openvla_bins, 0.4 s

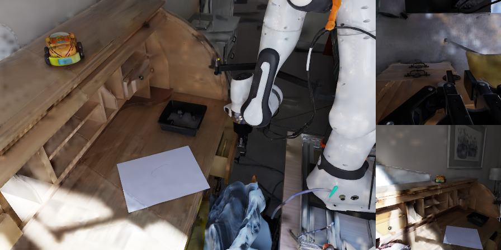R 227 110 1193, 12 81 58, -30 58 -76, 16. Camera 803, 0 -76 -65

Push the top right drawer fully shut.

131 141 138 128 122 136 13
